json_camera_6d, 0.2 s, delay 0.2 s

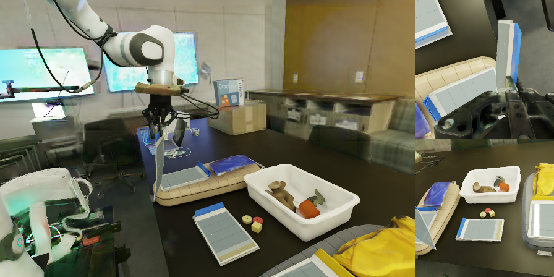R -176 -21 754, -8 96 27, -100 -6 -5, 4. Camera 546, -7 -95 -29
{"arm": {"position": [-0.176, -0.021, 0.754], "rotation": [0.033, 0.272, -0.962, -0.997, -0.064, -0.053], "gripper": 0.004}}

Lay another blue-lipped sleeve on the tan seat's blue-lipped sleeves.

{"arm": {"position": [-0.233, -0.040, 0.798], "rotation": [0.249, 0.247, -0.936, -0.962, -0.045, -0.268], "gripper": 0.000}}
